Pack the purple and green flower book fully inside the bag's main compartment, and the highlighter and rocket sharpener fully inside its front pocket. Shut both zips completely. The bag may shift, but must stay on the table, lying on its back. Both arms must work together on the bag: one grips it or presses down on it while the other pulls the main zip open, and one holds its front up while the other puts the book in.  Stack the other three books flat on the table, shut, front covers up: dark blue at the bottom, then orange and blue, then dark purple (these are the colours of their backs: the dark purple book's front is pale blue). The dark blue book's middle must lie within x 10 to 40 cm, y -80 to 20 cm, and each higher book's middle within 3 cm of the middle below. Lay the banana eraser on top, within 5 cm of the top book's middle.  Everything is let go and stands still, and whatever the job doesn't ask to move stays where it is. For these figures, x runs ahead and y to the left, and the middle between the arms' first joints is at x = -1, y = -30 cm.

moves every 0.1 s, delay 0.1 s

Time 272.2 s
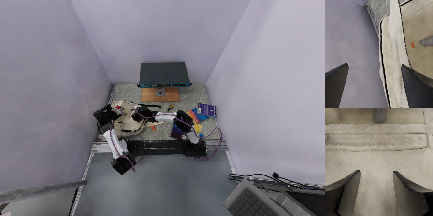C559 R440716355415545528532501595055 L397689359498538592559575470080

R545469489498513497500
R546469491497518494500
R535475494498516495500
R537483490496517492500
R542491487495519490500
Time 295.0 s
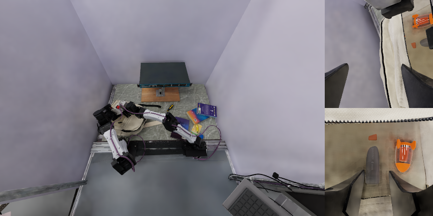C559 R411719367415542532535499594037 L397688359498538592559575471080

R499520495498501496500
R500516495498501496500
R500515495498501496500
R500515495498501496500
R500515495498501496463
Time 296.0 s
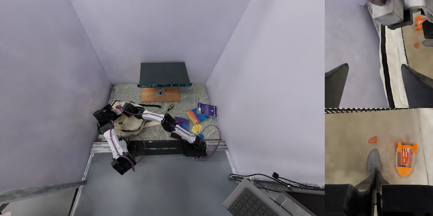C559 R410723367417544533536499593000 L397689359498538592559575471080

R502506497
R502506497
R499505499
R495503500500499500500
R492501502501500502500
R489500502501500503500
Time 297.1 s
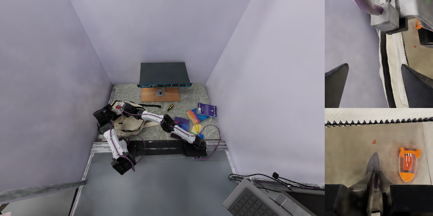C559 R408724367416543533537500593020 L397689358498538592559575470080

R497497501
R498496502
R498496502
R500496503
R500496503
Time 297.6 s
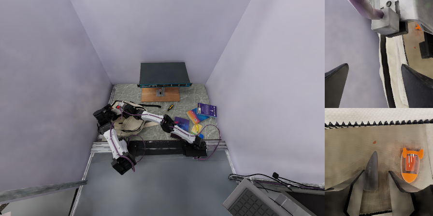C559 R407724367416543533536500593036 L397689358498538592559575470080

R500497503
R509491500501499502500
R517485498501498502500
R527479495501497502500
R530463495502497503500
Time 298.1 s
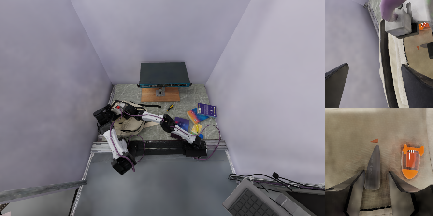C559 R409726365416543532535500594036 L397689358498538592559575470080

R537461493501498503500
R539462496501499504500
R539467498502499503500
R528472502502500503500
R520466503503500506500
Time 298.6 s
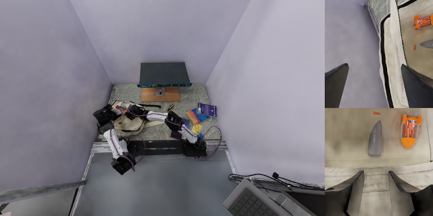C559 R423722361416546529533501594036 L397689359498538592559575470080

R515459502505499508500
R516456500505499509500
R513450502506499510500
R510448504506499511500
R508449504506499511500
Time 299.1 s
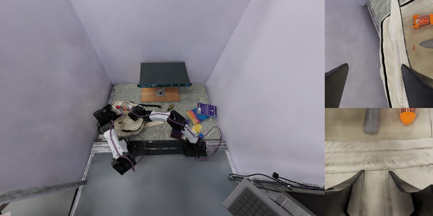C559 R429723359418549528533502594036 L397689359498538592559575471080

R508451504506499511500
R508452504506499511500
R508451504506499511500
R505451505507499511500
R502452506507500511500
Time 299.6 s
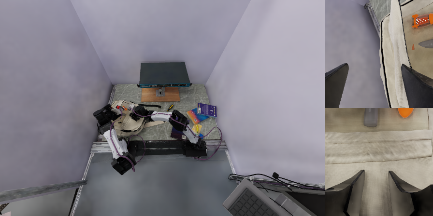C559 R433722359417549528533502594036 L397689359498538592559575471080

R500454506507500511500
R500456505506499510500
R500457505506499510500
R500457505506500510500
R500458505506500509500
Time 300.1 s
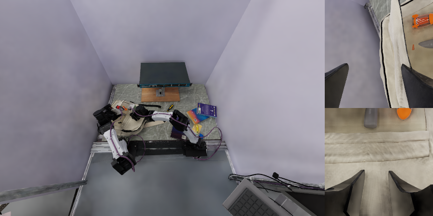C559 R433720359416547528533502594036 L397689359498538592559575471080

R499465504505500508500
R499478503503500505500
R499494501
R501508500
R501513499498500497500
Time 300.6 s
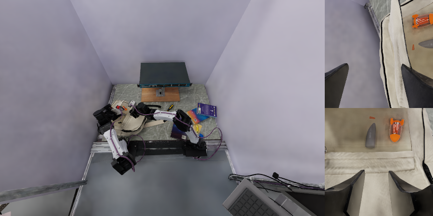C559 R432707361412536531533499594036 L397689359498538592559575471080

R501513499498500497500
R501512499498500497500
R501512499498500497500
R501512499498500497500
R501511499
R501510499
R500509500
R500508500
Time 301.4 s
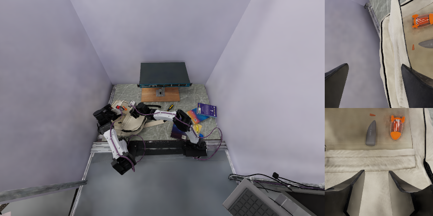C559 R433708360413538531533500594036 L397689359498538592559575471080

R500506500
R500503500
hold
R499497500
R499498500
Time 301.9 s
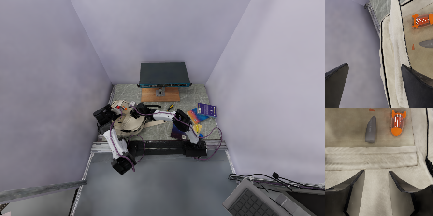C559 R433710360413540530533500594036 L397689359498538592559575471080

R499498500
R513494495499503502514
R526490490497505502514
R539485485496508503510
R528465490499508507500
R526445495500510513531
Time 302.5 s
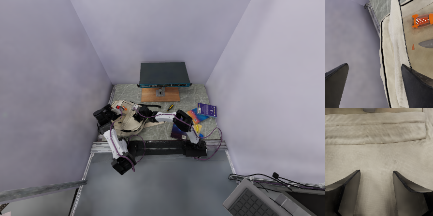C559 R443720356418549530536503593049 L397689359498538592559575471080

R527442498500512516531
R538454496497514514521
R527462498498512512500
R527462504497514514500 L503504502500498507490
R530463509495516516500 L507509503500496513490
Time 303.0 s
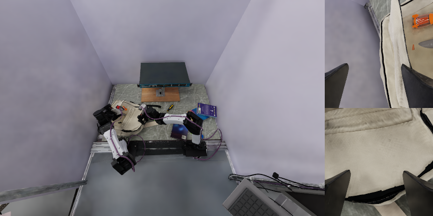C559 R455710352418543537545511589080 L397689359497538592559575471079

R532469508495515515500 L508510503500495514492
R535464511494517517500 L505512502500492518500
R535460512493518520500 L498510502501488521500
R528465510495515517500 L494509501501489518500
R531465511494516518500 L497513501500488519490
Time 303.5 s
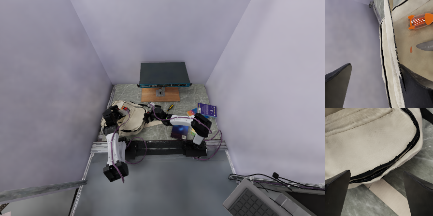C559 R468707354421539547558525578080 L404693361490537592544585470071

R533466511493516518500 L494510500502486521490
R529472508494514515500 L496508500502488518492
R533470510494516516500 L499512500501488517500
R534469510493517518500 L496513499501485517500
R531476508494514515500 L497513499501487514500
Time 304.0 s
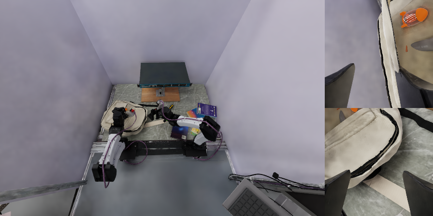C559 R480702357424534556565541564080 L407699362476536590528592471061

R535474511494516516500 L502515496500488511500
R536473511493516517500 L501511492502486508500
R531479508494514514500 L501507493503488505500
R534477511494515515500 L509506487502490499500
R536478511494516516500 L510503481502489493500
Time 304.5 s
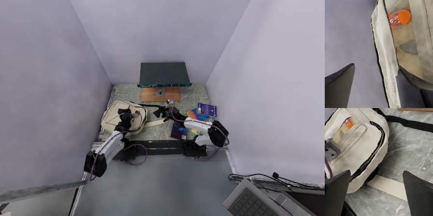C559 R493696360430528566568557547080 L412706362466536587517593468061

R532486509494514513500 L508501482502490492500
R536484512494515514500 L509497481502490487475
R536482513494516515500 L506494481502488484475
R531487511495513512500 L504493483502489485482
R534485512495514514500 L501493485501491483500
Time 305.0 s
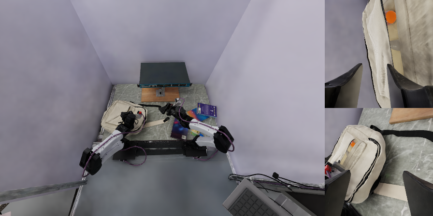C559 R505691365438523575564570531080 L418706357466539585529591470036

R535484513495515515500 L494494486500490480500
R529488510495513513500 L493494489499492483500
R533485513496514515500 L495493491499494480500
R534484514497515516500 L498496492498496478500
R529489512497512513500 L500498493498497482500
